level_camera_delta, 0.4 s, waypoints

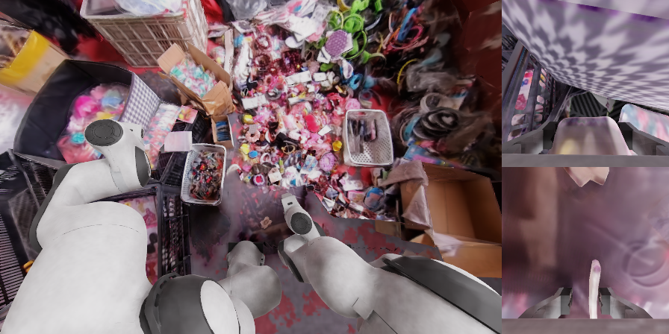R 175 848 -75, 10 99 4, -34 0 94, 30. L -455 583 150, -41 91 3, 1 -2 100, 65. Camera 859, -4 98 19, 100 4 0

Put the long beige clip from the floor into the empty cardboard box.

R497501506501499501490 L500500500500500500498
